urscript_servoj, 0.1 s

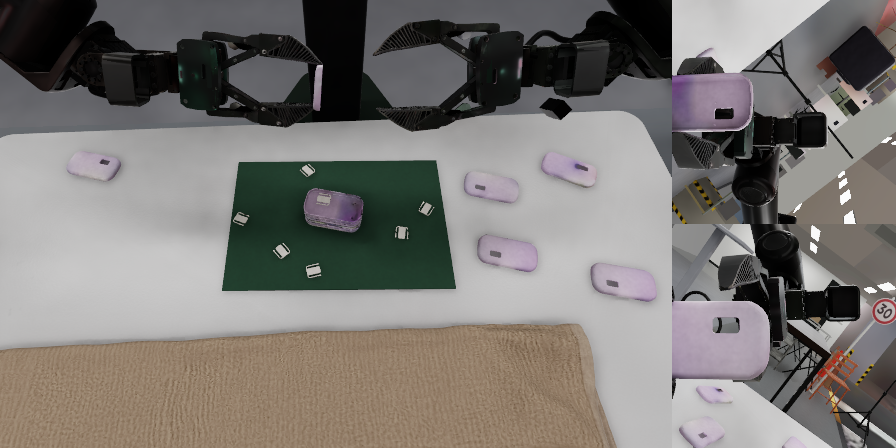R joints -53 -69 91 -113 -98 6 39, 320 -36 193, 8 99 -8, 59 -11 -80, 46. L joints -58 68 -88 -110 97 15 -43, 335 40 208, 0 -100 -10, -63 -8 77, 62. Camera 715 -23 559, -47 1 -88, 4 100 -1
servoj([-0.9333, -1.1973, 1.5957, -1.9695, -1.7154, 0.1023, 0.6888]) # right
rq_move(130) # right
servoj([-1.0053, 1.1909, -1.5330, -1.9121, 1.6899, 0.2553, -0.7570]) # left
rq_move(89) # left

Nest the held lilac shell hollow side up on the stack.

servoj([-0.9187, -1.1513, 1.6004, -1.9396, -1.6883, 0.0712, 0.7154]) # right
rq_move(158) # right
servoj([-0.9580, 1.1596, -1.5161, -1.8824, 1.6686, 0.2219, -0.8001]) # left
rq_move(87) # left
